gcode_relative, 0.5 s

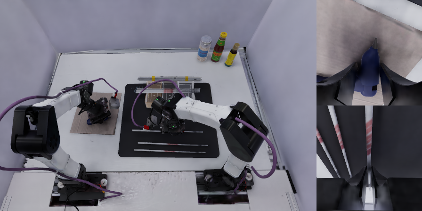R 203 -115 53, 0 -1 -100, 100 -6 0, 6. L 302 263 19, 10 -32 -94, -95 -30 0, 37. Camera -98 -26 857, 48 0 -88, -4 -100 -2

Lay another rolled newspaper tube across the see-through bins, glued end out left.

T1 G91 G1 X96.5 Y-3.6 Z43.0 A0.4 B-0.3 C0.6 S3.5
T2 G91 G1 X-2.7 Y-7.5 Z44.9 A0.7 B1.0 C3.8 S0.0
